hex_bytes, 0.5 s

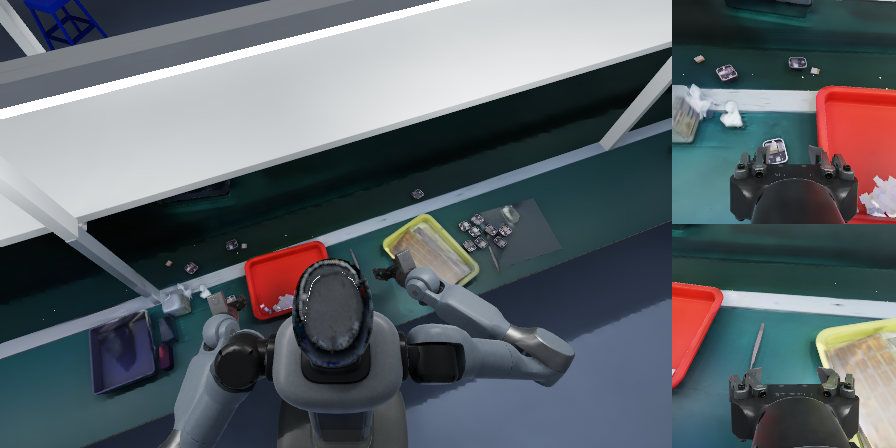R 140 1286 564, -29 78 55, 89 1 46, 76. L -388 1294 443, -16 80 58, 94 -5 32, 54. Camera 1362, -2 87 50, 100 2 0

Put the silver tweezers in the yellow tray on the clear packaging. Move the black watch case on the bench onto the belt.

9256249F874570A8E5D4978576B88C98D70C6677B5
